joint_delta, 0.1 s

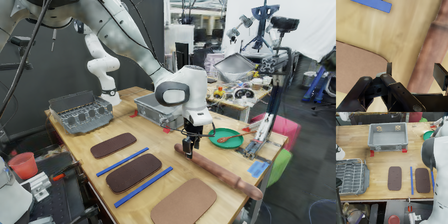R joints 14 40 -27 -110 30 144 35, 601 -131 102, 0 -1 -100, 92 39 0, 64. Camera 219 -526 546, 51 75 -43, 81 -58 -5

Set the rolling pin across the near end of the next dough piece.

R472562489610509437580501
